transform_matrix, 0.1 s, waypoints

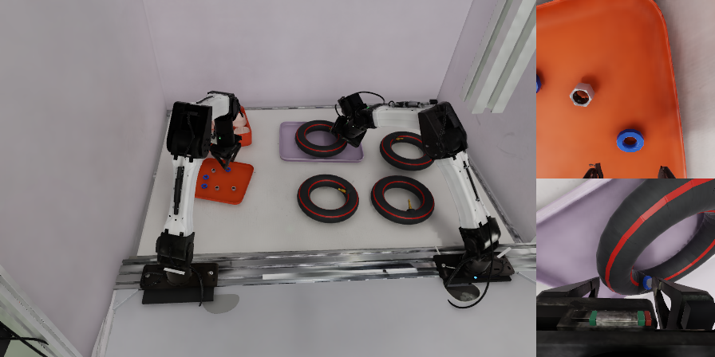R 531 -130 50, 61 11 -79, 35 85 39, 64. L 419 282 41, -2 0 -100, 86 -51 -2, 33. Camera -560 187 939, 71 -3 -71, -4 -100 0
right matrix: -0.711 0.351 0.610 0.531 0.512 0.852 0.106 -0.130 -0.482 0.388 -0.785 0.050; gripper: 0.064
left matrix: 0.508 0.861 -0.019 0.419 0.861 -0.509 -0.001 0.282 -0.010 -0.016 -1.000 0.041; gripper: 0.033

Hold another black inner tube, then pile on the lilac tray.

right matrix: -0.735 0.372 0.567 0.522 0.498 0.863 0.079 -0.135 -0.460 0.340 -0.820 0.031
left matrix: 0.517 0.856 -0.021 0.418 0.856 -0.517 -0.007 0.282 -0.016 -0.014 -1.000 0.041; gripper: 0.034
